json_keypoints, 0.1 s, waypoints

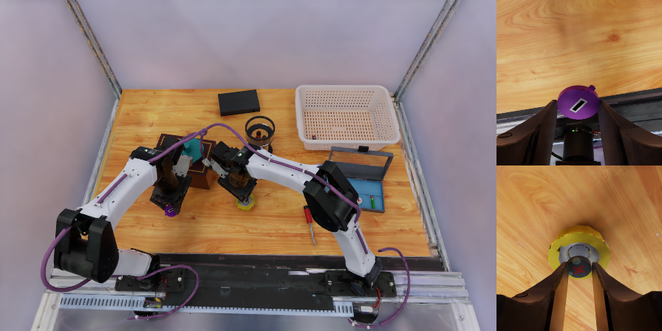R 259 41 49, 13 18 -98, 81 -58 0, 23. L 196 253 101, 8 -1 -100, -26 -97 -1, 41. Camera -167 0 976, 50 3 -86, 2 -100 -2
{"right": {"points": [243.3, 20.3, 165.9, 241.5, 54.1, 48.7, 276.7, 28.8, 48.9]}, "left": {"points": [185.8, 255.0, 220.8, 187.8, 223.9, 101.0, 203.4, 282.8, 101.5]}}

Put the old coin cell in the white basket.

{"right": {"points": [242.4, 18.4, 173.1, 251.3, 47.1, 56.5, 267.5, 35.4, 56.6]}, "left": {"points": [186.6, 254.1, 221.2, 193.5, 243.0, 101.5, 198.6, 262.3, 101.7]}}
